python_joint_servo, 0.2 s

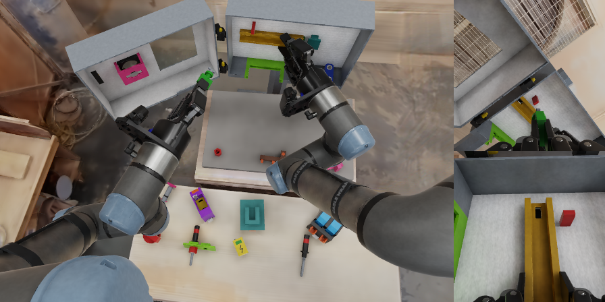R joints -58 -142 -93 55 88 270, 778 -13 1120, 87 50 1, 0 -1 100, 37. L joints -78 -112 -133 60 56 -50, 605 171 1191, 92 -37 -8, -16 -58 80, 9. Camera 247 80 1769, 35 5 -94, 5 -100 -3
right.servo_j([-1.016, -2.476, -1.623, 0.964, 1.537, 4.717])
right.gripper.move(0.037)
left.servo_j([-1.362, -1.961, -2.317, 1.039, 0.977, -0.880])
left.gripper.move(0.009)

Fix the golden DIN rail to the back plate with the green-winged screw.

right.servo_j([-1.019, -2.477, -1.623, 0.965, 1.535, 4.717])
right.gripper.move(0.000)
left.servo_j([-1.601, -2.218, -2.104, 1.173, 1.365, -1.316])
left.gripper.move(0.000)
